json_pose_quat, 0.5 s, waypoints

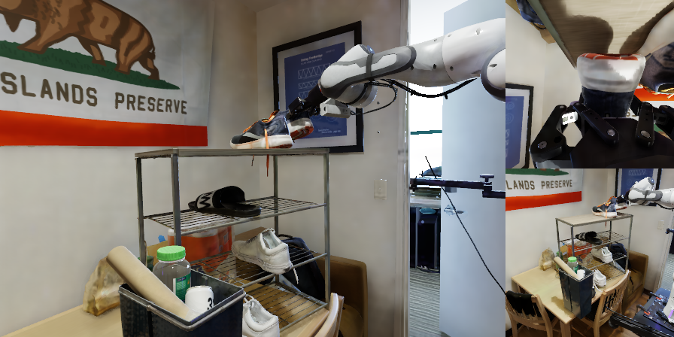R 662 -272 746, 85 -25 -47, 29 96 2, 76. Camera 138 710 606, 60 -80 -4, -80 -60 -2
{"arm": {"position": [0.662, -0.272, 0.746], "rotation": [0.511, 0.133, 0.847, -0.067], "gripper": 0.076}}

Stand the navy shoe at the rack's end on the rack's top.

{"arm": {"position": [0.649, -0.273, 0.701], "rotation": [0.510, 0.123, 0.848, -0.074], "gripper": 0.037}}
